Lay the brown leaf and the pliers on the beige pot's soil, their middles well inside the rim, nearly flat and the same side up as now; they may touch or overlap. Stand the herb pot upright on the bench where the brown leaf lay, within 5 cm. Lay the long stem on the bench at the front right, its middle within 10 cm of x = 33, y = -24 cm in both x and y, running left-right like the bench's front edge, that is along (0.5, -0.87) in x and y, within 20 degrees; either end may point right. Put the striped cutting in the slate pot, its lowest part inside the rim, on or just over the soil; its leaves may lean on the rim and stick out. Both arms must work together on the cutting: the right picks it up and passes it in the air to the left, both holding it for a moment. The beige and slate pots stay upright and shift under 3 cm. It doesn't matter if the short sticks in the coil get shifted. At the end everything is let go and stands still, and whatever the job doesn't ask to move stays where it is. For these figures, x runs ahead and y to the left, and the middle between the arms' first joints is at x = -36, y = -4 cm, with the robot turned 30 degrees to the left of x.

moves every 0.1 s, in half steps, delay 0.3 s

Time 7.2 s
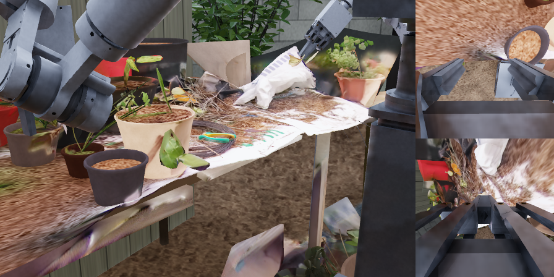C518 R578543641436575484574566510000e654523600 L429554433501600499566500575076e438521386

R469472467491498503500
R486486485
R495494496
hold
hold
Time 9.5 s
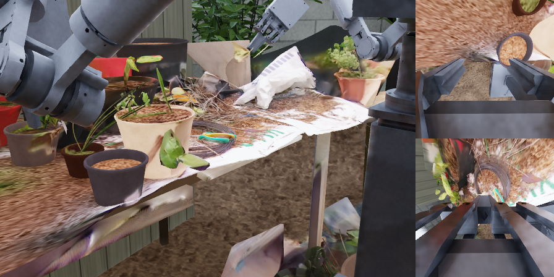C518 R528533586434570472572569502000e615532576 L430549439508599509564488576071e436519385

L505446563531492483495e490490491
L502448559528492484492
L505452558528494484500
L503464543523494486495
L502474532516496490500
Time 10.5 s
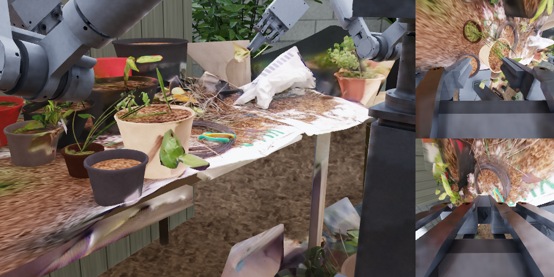C518 R528533586434570472572569502000e615532576 L431528463527582550547443567053e434517387

L503502511e501500504
L514502542501496496500e503500518
L528504584504492495500e507502532
L543506623506490494500e512502548
L558506653507488492500e516500562
L577504674511488493500e521498572
L598502687514490494500e528498578
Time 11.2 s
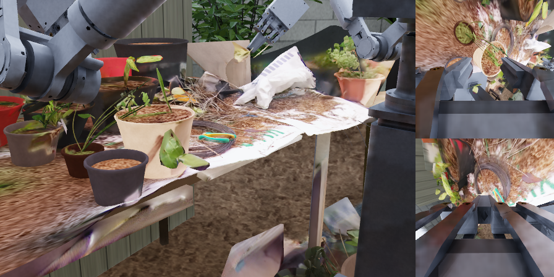C518 R528533586434570472572569502000e615532576 L435529476527580553543440568053e435517391

L621498688515492492500e533494582
L639492683517494493500e536490585
L653486671521498494500e541490582
L664480649523502495500e543488577
L666476624521506494500e543486570
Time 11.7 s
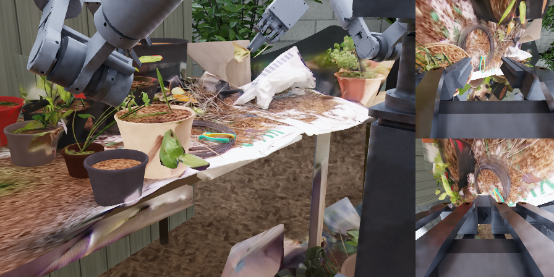C518 R528533586434570472572569502000e615532576 L464529527527570566529429564053e443516412

L657476599518508495500e541486563
L639478572516508497500e535488549
L607482547513508498500e525490533
L564488524509506499500e515494519
L524494510e506498506
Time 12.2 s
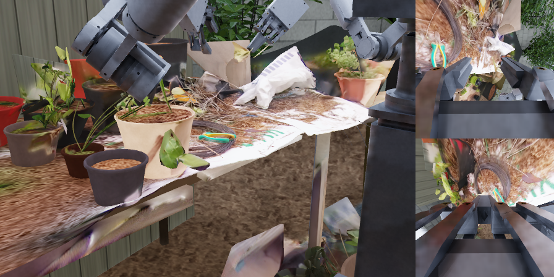C518 R528533586434570472572569502000e615532576 L502524556533557575527418551053e452514427

L503500503
L500500500
hold
hold
L510516526499496497500e520500517
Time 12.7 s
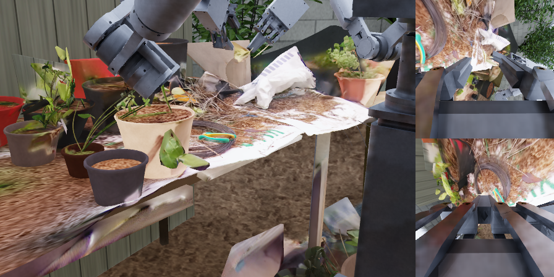C518 R528533586434570472572569502000e615532576 L514523560536553576528415545053e456513433

L533550567493490496500e555500545
L540556572492490498500e565496552
L526526536e535498528
L508504507
hold
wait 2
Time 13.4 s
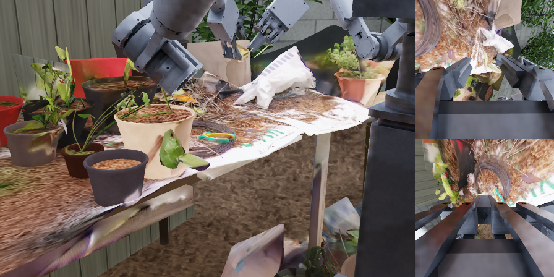C518 R528533586434570472572569502000e615532576 L520531572533555576524417550053e465512439

L500500500500500500460
L500500500500500500460
L500500500500500500460
L500500500500500500479
hold
hold
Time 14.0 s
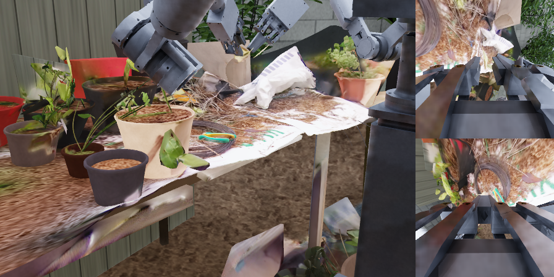C518 R528533586434569472572569501000e615532576 L519531572533556576524417550003e465512439

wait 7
R500500500500500500516
R500500500500500500516
R500500500500500500515
hold
hold
hold
